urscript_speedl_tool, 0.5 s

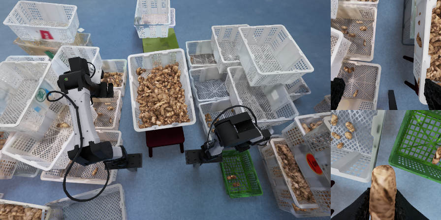R 399 926 258, -1 99 14, 37 14 -92, 26. L -318 607 423, -3 90 43, 100 1 5, 94. Camera 1214, -2 88 47, 100 2 0

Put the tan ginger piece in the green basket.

speedl(in_tool([-0.013, 0.218, 0.177, -0.15, 0.24, 0.43]), a=5) # right
rq_move(255) # right
speedl(in_tool([0.000, 0.000, 0.000, 0.00, 0.00, 0.00]), a=5) # left
rq_move(0) # left
